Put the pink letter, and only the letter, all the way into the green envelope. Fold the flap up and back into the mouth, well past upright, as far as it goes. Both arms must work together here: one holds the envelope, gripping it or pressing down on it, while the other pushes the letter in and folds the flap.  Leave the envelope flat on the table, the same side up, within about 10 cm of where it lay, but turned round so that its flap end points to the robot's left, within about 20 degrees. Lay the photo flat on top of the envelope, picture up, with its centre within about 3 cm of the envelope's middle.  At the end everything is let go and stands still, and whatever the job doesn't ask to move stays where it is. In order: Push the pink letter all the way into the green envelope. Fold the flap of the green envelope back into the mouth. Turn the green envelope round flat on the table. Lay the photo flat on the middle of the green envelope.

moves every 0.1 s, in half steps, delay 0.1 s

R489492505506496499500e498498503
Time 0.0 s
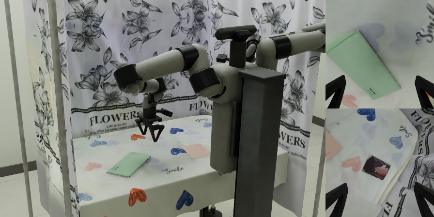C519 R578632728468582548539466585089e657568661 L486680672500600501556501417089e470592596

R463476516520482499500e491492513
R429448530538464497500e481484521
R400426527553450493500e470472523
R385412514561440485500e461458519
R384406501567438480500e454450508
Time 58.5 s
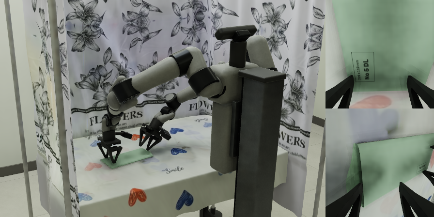C519 R478702697453580463437440451049e571616710 L442707674502600496558496419068e467607606

R508488513504502498500 L517518485493502496500
R507488514 L517518485496502495500
R508488513502500497500 L518518488496502495500
R507488514 L516518487495502497500
R505490511 L516518487495502497500
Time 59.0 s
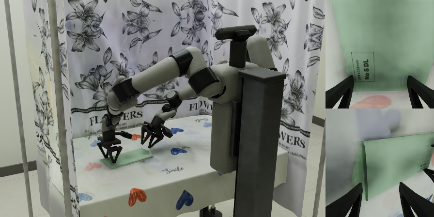C519 R479700698454581464436442450049e572614711 L442707674502600496558496419068e467607606

R502492508 L516518487496502495500
R501494506 L518518488496502495500
R501494503 L516518487496502495500
R499494504 L516518487495502497500
R499494504 L516518487495502497500
R501496506 L516518487496502495500
R501498503 L518518488496502495500
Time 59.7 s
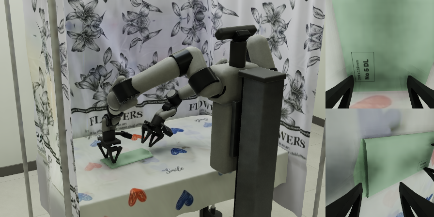C519 R480699699454581464436442450049e573613712 L442707674502600496558496419068e467607606

L516518487496502495500
L516518487495502497500
L516518487495502497500
R497504508500502500500 L509506494496502495500
R494508516499506502500 L502494501496502495500
R491514520498508503500 L501488498495502497521
R489514519497506505500 L501484498497502498521
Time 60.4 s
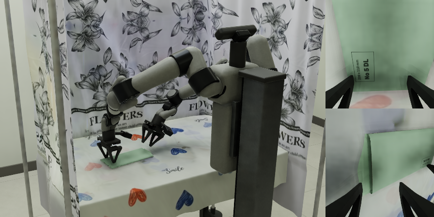C519 R480700702454582466434443451049e573613712 L441707674503600495558494419073e467607606

R490516515496504507500 L492490502497502498512
R487512513496504507500 L481494504495502497500
R489516505497504505500 L483502500
R492518494 L494510498
R492514490 L505510496
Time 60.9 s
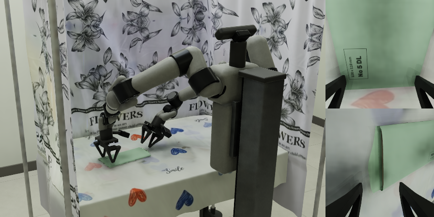C519 R479703706450580467434440455049e571616711 L439707674504600493558492419089e467607607

R493508493 L508510491
R492502497 L514510483
R493502496 L515512478
R495500497 L511510481
R495500497 L511514481
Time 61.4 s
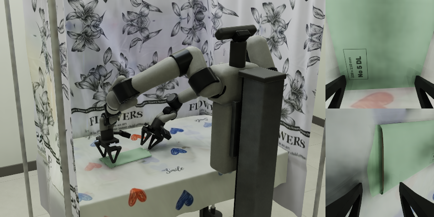C519 R478705706450580466434440455049e570618710 L440707674504600494556493418089e467607607

R495500497 L511518481
R493500496 L513520480
R497500498 L515524478
L517526478
L517526478495500497500
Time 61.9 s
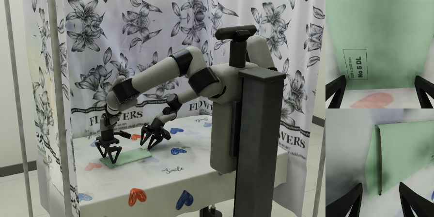C519 R478705705450579466434439455049e570618710 L440707674503600495556494418089e467607606

L517524478493500496500
L516524477493500496500
L517524478493500496500
L516524477493500496500
L517524478493500496500
L516524477493500496500
L516524477493500496500
L517524478493500496500
L508510488493500496500
L500496500493500496500
L501490498495500497500
L502488497
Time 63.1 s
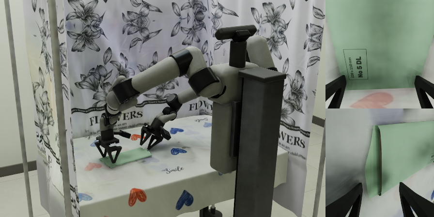C519 R478705705449579466435439455049e570618710 L440707674504600493557493418089e467607607

L490492508498502499500
L479494520500504500500
L482502517
L497510508
L505510496
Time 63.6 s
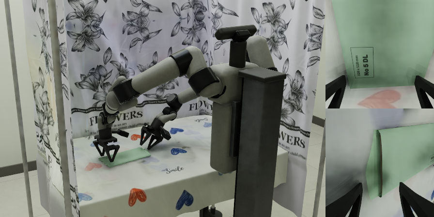C519 R478705705449579466435439455049e570618710 L438707676504600494556493417089e467608609

L504506491
L502500489
L505500486
L506506484
L505510486
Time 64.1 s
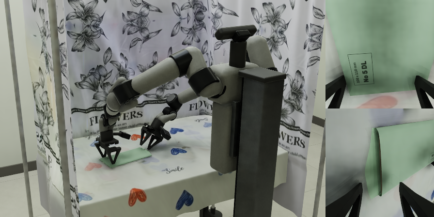C519 R478705705449579466435439455049e570618710 L440708675504600493555492417089e467609608

L506512487
L506512487
L510512482
L512512479
L514514476
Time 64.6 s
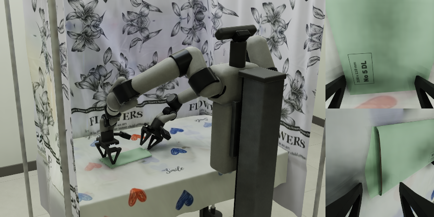C519 R478705705449579466435439455049e570618710 L440708675503600494555494417089e467608607

L512514475
L511512476
L510514478
L508514481
L507514483
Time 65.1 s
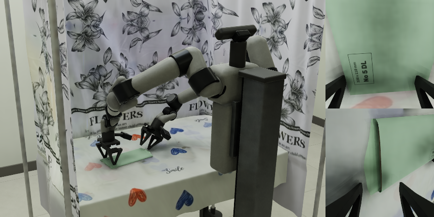C519 R478705705449579466435439455049e570618710 L441708673503600495555494417089e467608606

L507512483
L508514484
L507512483
L507514483
L507512483
R498502496500498500500 L510514482495498497500
R496502492 L510516482493498496500
R494502484500496500500 L510518482492498494500
R494500484 L510518482492500494500
R498500489 L510516482493500496500
R502500494 L508516481495500497500
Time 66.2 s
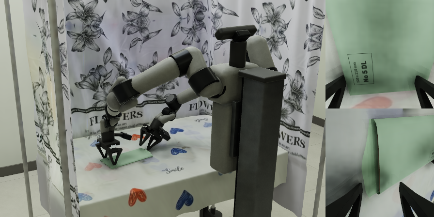C519 R477705705449579466435439454049e569618709 L441708673504600494555493417089e467608607

R501500496 L507516483495500497500
L507516483495500497500
R502500497 L508516481495500497500
R501500496 L507516483495500497500
L507516483495500497500
L507516483495500497500
R501500498 L507514483497500498495
L508514481497500498495
L510512482503500502491
R501502498 L510508482510500507492
R494502494 L509510480513498509490
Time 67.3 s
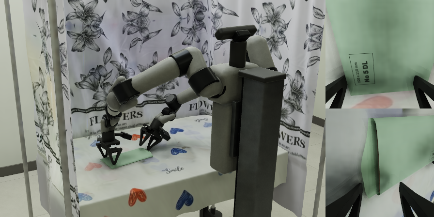C519 R477705704450579466435439454049e569618709 L441708674502600497555496416084e467607606

R488500492 L510510478510498509493
R483500489 L510516478505498503490
R487502491 L511520476497500498492
R490500493 L511522476495500497493
R492494494 L511526476488500492494
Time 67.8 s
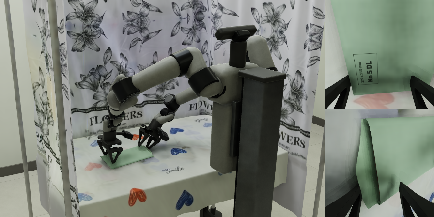C519 R475705702450579465435439454050e568619708 L441706674495600506555508417076e468605602

R493490496 L513528477483500489494
R496490499 L510528478483498489495
R496490499 L512526479482500488505
R496490502 L513528480478502485500
R498492506 L514524483485502490500
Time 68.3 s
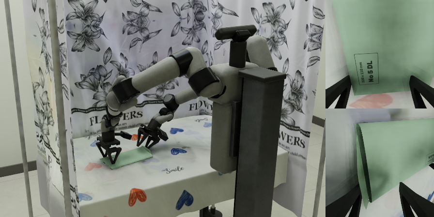C519 R474704700450579464436438454050e567619708 L440708673501600497556497417075e467606604

R500496507 L512518486492502494500
R502498508 L513516485495502497500
R502500508 L512516486495502497500
R502500508 L512516486495502497500
R500500507 L513516485495502497500
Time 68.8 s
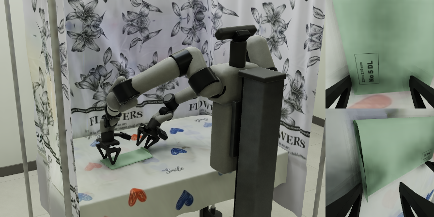C519 R474703700450579464436438454050e568618708 L440708673503600494556494417074e467608606

R501500506 L513516485495502497500
R501500503 L512516486
L512516486
L513516485
L513516485495502497500
L512516486
R498498492 L512516486493502496500
R498496482 L513518485492502494500
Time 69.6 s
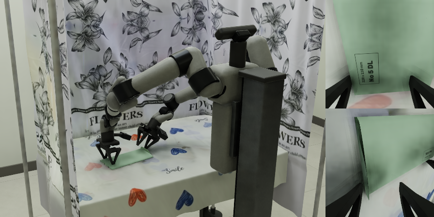C519 R474703701450579465435439454050e568618709 L440708673503600494556493417074e467608606

R501498474 L513518485493502493500
R502500472 L512516486494502494500
R503504473 L513516485495500497500
R503506473 L513516485
R500504478 L514516486
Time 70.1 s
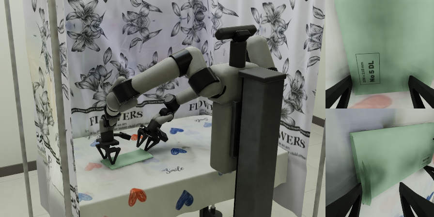C519 R474703696450580466435440454050e570618709 L440708673504600493556492417072e467608607

R497504479 L513516485
R496502485 L513518485495500497500
R497502486 L513516485
R498502489 L514516486
R498502489 L513516485
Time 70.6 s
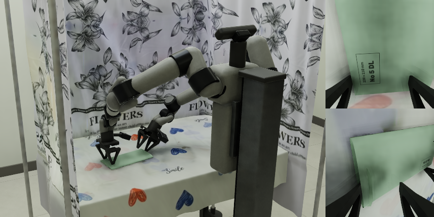C519 R474704695450580467435440454050e570618710 L440708673504600493556492417072e467608607

R504498493 L513516485495502497500
R511494498 L513516485495502497500
R516486501 L512516486
R517482507501500498500 L513516487
R514482514 L513516487
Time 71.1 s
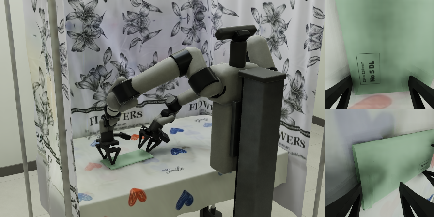C519 R477703693450579465435439454050e572618710 L440708673504600493556492417072e467608607

R512486515504500498500 L514516486
R511492512502500497500 L514516486
R510492509502500497500 L513516487
R509492508 L513516485
R510492509502500497500 L513516487
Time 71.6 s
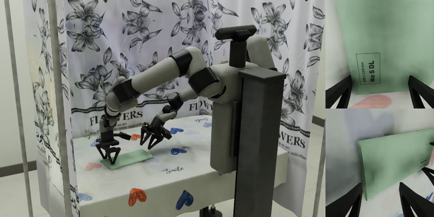C519 R479700695452581466434441453050e574614712 L440708673504600493556492417072e467608607

R511494512 L513516487
R506494509 L513516487
R504496505 L513516487
L514516486
L513516487
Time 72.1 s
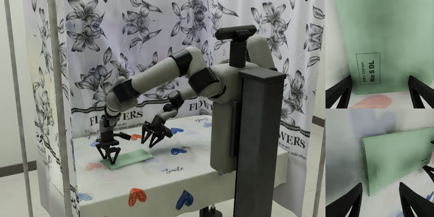C519 R480699696452581467433442453050e575613713 L440708673504600493556492417072e467608607

L514516486
R503500502 L513516487
L514516486
L514516486
L513516487
L513516485
R508488506506504492540 L507506493
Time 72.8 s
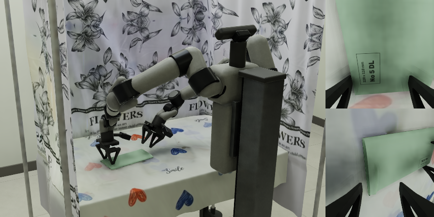C519 R480699697453582467433442453050e576612713 L440708673504600493556492417072e467608607

R516478508508508484540 L500494500
R520468516512510482527 L500482500495500497514
R526472522512512482507 L501470498497500498509
R536478522512510482500 L498468499500486500493
R540478522512510482500 L494470498501472503488
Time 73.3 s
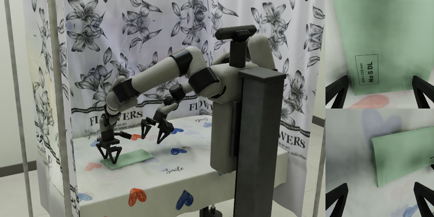C519 R486694698463590476423456454089e579605714 L442707673507599491557489418079e467607607

R548478522512510482500 L492478494501466503494
R554480524510512482500 L492480497502466504500
R561484527510512482500 L493480496504466505500
R566486528512512482500 L492480494504464505500
R569486527512510482500 L491482492502466504500
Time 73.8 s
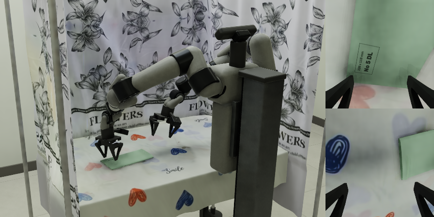C519 R499690702477596486413474458089e586595715 L442703671508599493578490438069e467606605

R569486527511510483500 L492486490502468504500
R548492522507508490500 L497492491501478503500
R549494521507508490500 L496494488501480503500
R555494518508508488500 L496492488501478503500
R560496519508508488500 L496490488501478503500
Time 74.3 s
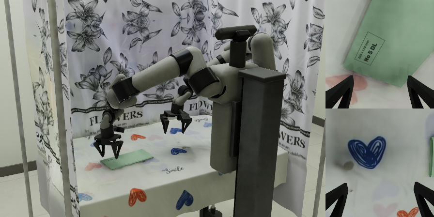C519 R514688707489599494408488462089e593587715 L442701669507600496590492457069e467605604

R547496520506506492500 L495492489502482501500
R538496516504504493500 L496494492502486501500
R531498511504504493500 L494494491501488503500
R525498510503504495500 L496494492501490503500
R519498508 L496494495502492501500
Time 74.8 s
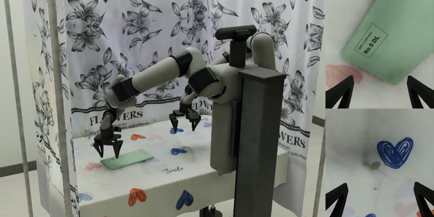C519 R525687710496600499406496466089e598582714 L442701667506600498595493470069e467605603

R516498508502502497500 L494494494500494500500
R513500506 L494494494499494502500
R511500502 L495494497
R512500503501502498500 L496494499502496501500
R511500505 L495494497502496501500
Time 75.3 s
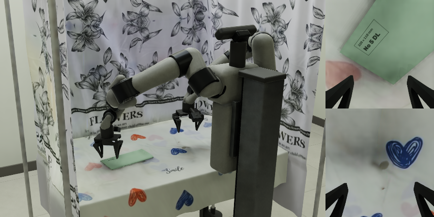C519 R529687711499600500406499467089e600581713 L442701666506600498596493474069e467605602

R508500506503502499500 L493494496501494503500
R505500503 L495496497
hold
R499500504
hold
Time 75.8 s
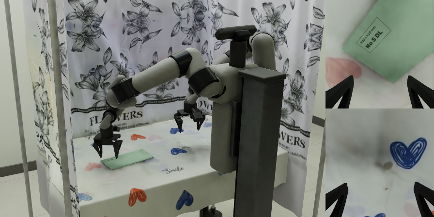C519 R531687711500600500405500467089e601580713 L441700666505600498597494476069e467605602

hold
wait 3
L500506500
L497512501
L497526501
L499532502
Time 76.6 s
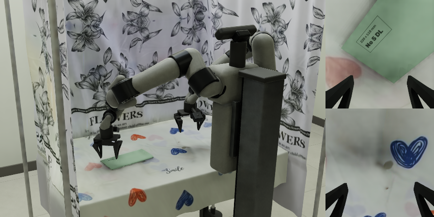C519 R531687712500600501405500468089e601580713 L441701665505600498597494477069e467606602

L503532507
L502524508
L499518509
L498510506
L501512506
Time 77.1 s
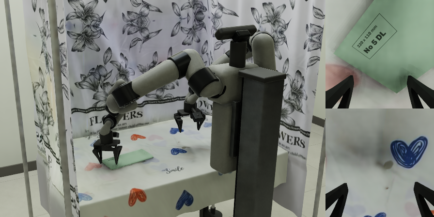C519 R531687712500600501405500468089e601580713 L441707665506600498597494478069e467609603

L501512506
L501512506
L504512505
L505514503
L508516503
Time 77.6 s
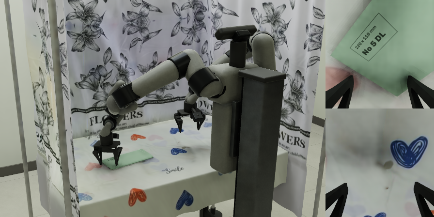C519 R531687712500600501405500468089e601580713 L441708665505600498597495478069e467610603

L509514501
L509514501
L509512501
L509512501
L509512501
L509512501
L509514501
L509514501
L502512511499518497500
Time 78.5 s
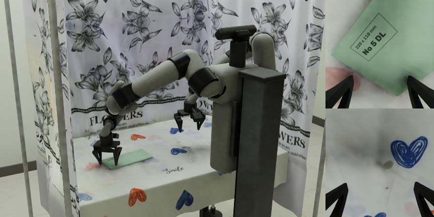C519 R531687712500600501405500468089e601580713 L441708665504600498597495478069e467610603

L494512523499534497500
L493510529498542499500
L495510528498544499500
L498512528499544497500
L500512529498542496500
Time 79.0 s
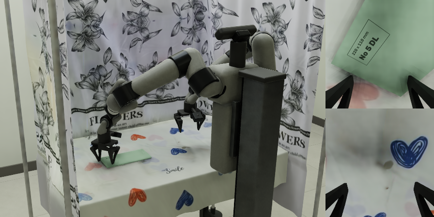C519 R531687712500600501405500468089e601580713 L437708671503600498587497451069e467610606

L503512528497542498500
L509512530497544498500
L511512529498544496500
L513512531496544495500
L513512531495544497500
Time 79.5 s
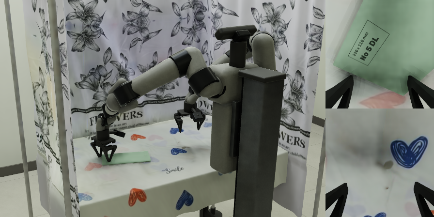C519 R531687712500600501405500468089e601580713 L435708679502600497565497424070e468611611

L515512534497544498500
L518512534498544496500
L519512532497544498500
L523512530497544498500
L525512531497544498500
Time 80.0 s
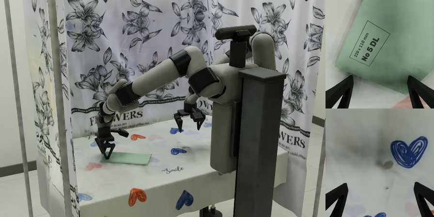C519 R531687712500600501405500468089e601580713 L435708687500600497534497406070e468613617

L526512530495544497500
L528512531495544497500
L531512528497544498500
L531512528496544499500
L533512527496544499500
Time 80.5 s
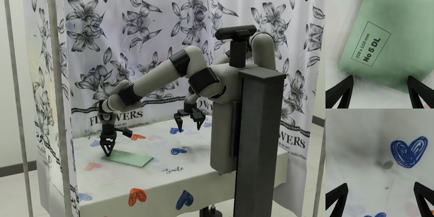C519 R531687712500600501405500468089e601580713 L438708695499600496498496400070e470615624

L536512529497544498500
L539512528497544498500
L539510528498544499500
L543510526499544497500
L542510524499544497500
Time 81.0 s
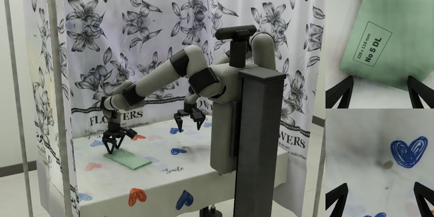C519 R531687712500600501405500468089e601580713 L444708701496600495463494407070e473617633

L541510521498542499500
L544510520497544498500
L545510519497544498500
L547510517497544498500
L549510514498544496500
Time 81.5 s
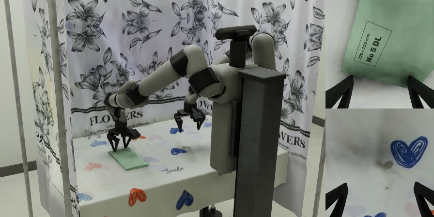C519 R531687712500600501405500468089e601580713 L451708706494600496433493426070e476618640

L548510511498542496500
L547512505498542499500
L550512505498544499500
L549512499497544498500
L547512495495542497500
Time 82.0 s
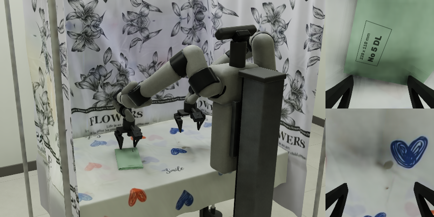C519 R531687712500600501405500468089e601580713 L459708709493600499411493455070e478620642

L548512494495542497500
L551512493497544498500
L548512489496544499500e503488499
L544512481496542499500e502476501
L534508482497540501500
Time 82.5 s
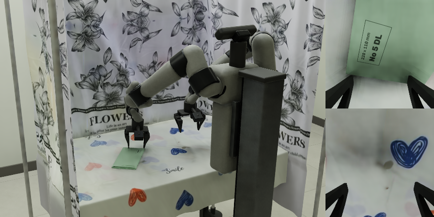C519 R531687712500600501405500468089e601580713 L469708710493600501401493491070e479620643

L533510479497540501500
L536510479496540499500
L536510476497540498500e503460507
L534510475497540498500e504452508
L535508473497540498500
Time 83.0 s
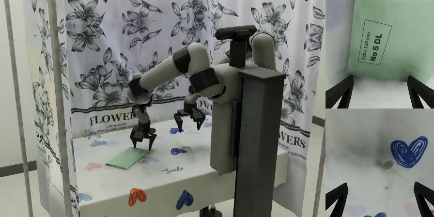C519 R531687712500600501405500468089e601580713 L477708707493600503404492526070e478613642

L523508480497524501500
L523510480497522498500
L523510477497526498500e511468512
L521510476496526499500e514460514
L517508482496514499500
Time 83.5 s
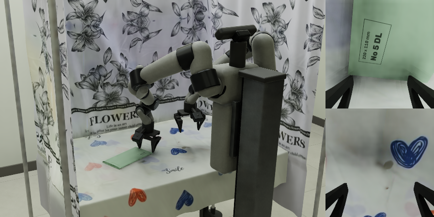C519 R531687712500600501405500468089e601580713 L481708703494600505413492549070e479605643

L517508485497512498500
L517510482497514498500
L517510482497516498500e514476514
L517510482497516498500e518472520
L518508483496514499500
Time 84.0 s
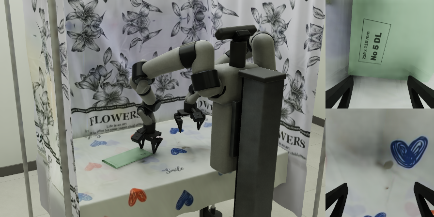C519 R531687712500600501405500468089e601580713 L483708702494600506419492558070e481600644

L518510483496514499500
L516510484496510499500
L513510487497506498500e509494508
L512510489e509494508
L511508491
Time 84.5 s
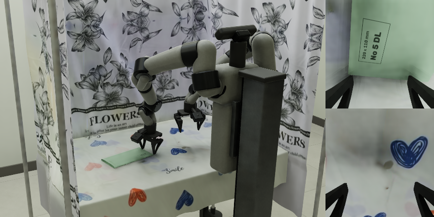C519 R531687712500600501405500468089e601580713 L484708700494600506423492563070e483597646

L510510492
L510510492
L510510492
L510510492
L505502496
L500496500
L500480500
L500466500e521456512
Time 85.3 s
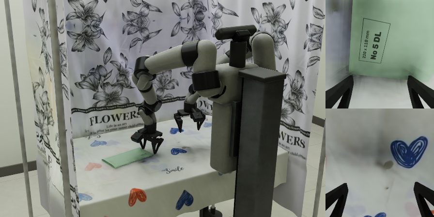C519 R531687712500600501405500468089e601580713 L484708700496600504423494564070e483596646

L494462501501488503500e519452511
L489462512502478504500
L487468513504474505520
L482476498501472506520
L473478489499470504512
